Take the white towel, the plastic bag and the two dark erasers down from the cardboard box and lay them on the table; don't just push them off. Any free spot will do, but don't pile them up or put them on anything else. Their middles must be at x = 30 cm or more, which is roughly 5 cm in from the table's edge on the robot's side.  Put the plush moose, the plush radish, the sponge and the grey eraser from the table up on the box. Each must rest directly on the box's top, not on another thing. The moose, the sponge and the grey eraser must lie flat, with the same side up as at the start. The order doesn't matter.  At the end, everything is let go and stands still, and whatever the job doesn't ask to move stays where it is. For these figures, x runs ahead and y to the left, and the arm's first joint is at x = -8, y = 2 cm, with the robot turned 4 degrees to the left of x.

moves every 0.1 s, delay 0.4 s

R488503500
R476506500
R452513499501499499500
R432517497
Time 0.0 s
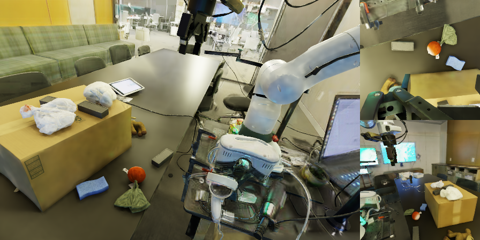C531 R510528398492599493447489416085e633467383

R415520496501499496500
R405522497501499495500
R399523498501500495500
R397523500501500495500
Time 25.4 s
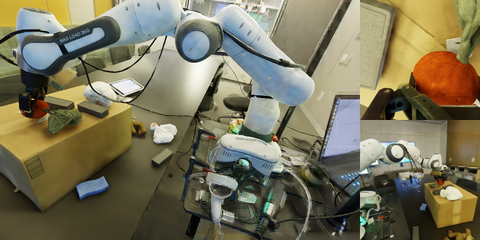C531 R376600394475597499516503401070e511511393

R494505495497497501509
R495504494497497501500
R494503494497497501500
R496503496497497501500
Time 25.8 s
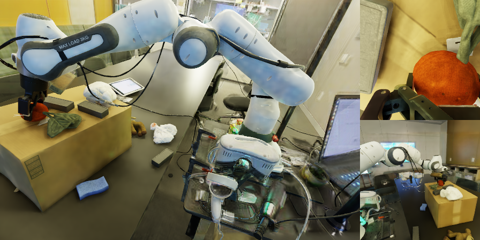C531 R374601394474597498516503401084e510515393

R497502498
R499501499
hold
hold
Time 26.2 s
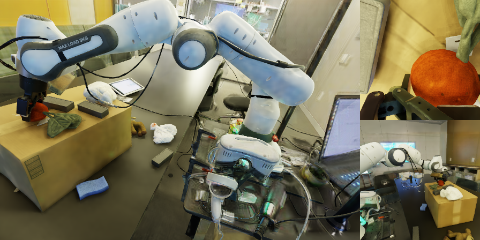C531 R373602393473596496518501402085e509516393

hold
hold
hold
hold
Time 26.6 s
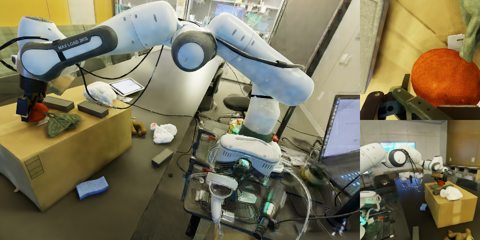C531 R373602393473596494519500402085e509517394

R504488501
R508476501
R515452504
R524432506
R539432527501509494495
R553440548502517490495
R558466565502524487493
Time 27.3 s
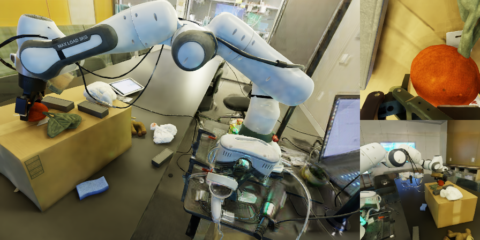C531 R372598392471596494519500402085e510514394

R557488572501526487500
R547503559501523489500
R537509545501518491500
R526507524501512494500
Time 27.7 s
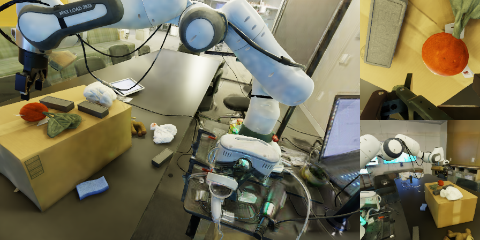C531 R379579402476597497510499400079e514502396

R518502510501508497500
R513498503502506498500
R512497502502505498500
R512496502502504499500
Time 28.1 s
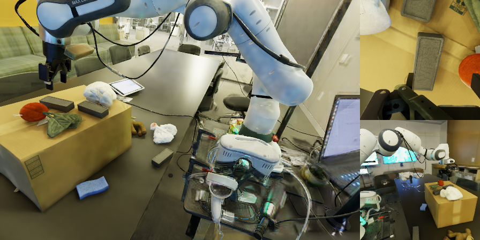C531 R388581418485599500493498400076e516496399

R512496502502504499500
R511497503502503499500
R509500503502503499500
R506503502
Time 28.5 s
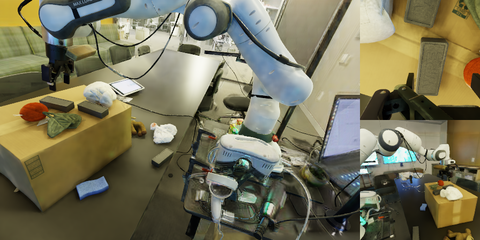C531 R389581418485599500491498400076e517496400

R503505502
R500505501
R498503501
R497501501
